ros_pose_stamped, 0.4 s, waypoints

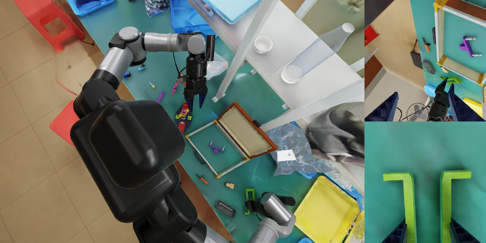R 294 -516 16, -11 -17 -98, -83 56 0, 46. L 311 54 270, -43 -57 -70, 87 -6 -49, 59. Camera 118 -109 1044, 13 19 -97, 81 -58 0
right_pose: {position: {x: 0.2940, y: -0.5157, z: 0.0158}, orientation: {x: 0.469, y: -0.877, z: 0.047, w: 0.089}}
right_gripper: {position: 0.0458}
left_pose: {position: {x: 0.3113, y: 0.0540, z: 0.2697}, orientation: {x: 0.615, y: 0.686, z: -0.388, w: 0.035}}
left_gripper: {position: 0.0590}

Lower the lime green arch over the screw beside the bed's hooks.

right_pose: {position: {x: 0.2940, y: -0.5157, z: 0.0158}, orientation: {x: 0.469, y: -0.877, z: 0.047, w: 0.090}}
right_gripper: {position: 0.0000}
left_pose: {position: {x: 0.3343, y: 0.0394, z: 0.3124}, orientation: {x: 0.614, y: 0.638, z: -0.455, w: 0.095}}
left_gripper: {position: 0.0599}
